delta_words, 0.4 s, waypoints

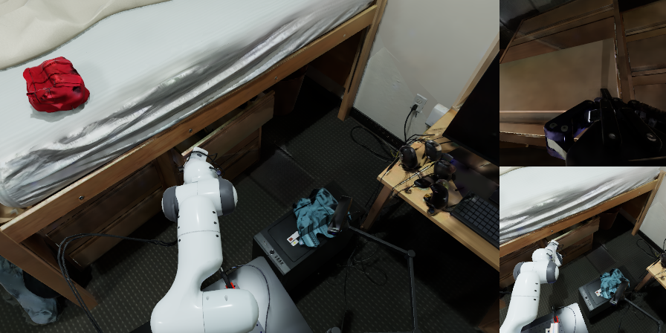R -277 1375 976, -23 73 64, -91 7 -41, 0. Camera 855, 0 82 57, 100 0 0

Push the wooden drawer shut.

R left 41 up 6 away 59 tipaway 7 tipleft 1
